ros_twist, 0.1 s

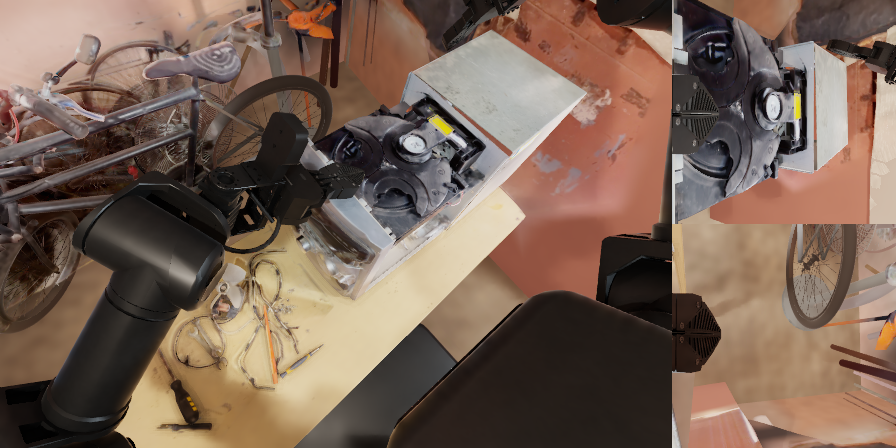R 573 -610 279, 42 -5 -90, -14 -99 -1, 0. L 393 -163 335, -2 -84 -54, -100 4 -2, 0. Camera 172 54 816, 33 -26 -91, -62 -78 0

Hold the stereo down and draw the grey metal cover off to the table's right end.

right_twist: {linear: {x: -0.014, y: 0.003, z: 0.001}, angular: {x: 0.00, y: 0.00, z: 0.00}}
right_gripper: {position: 0.000}
left_twist: {linear: {x: 0.000, y: 0.000, z: 0.000}, angular: {x: -0.05, y: -0.04, z: 0.00}}
left_gripper: {position: 0.000}
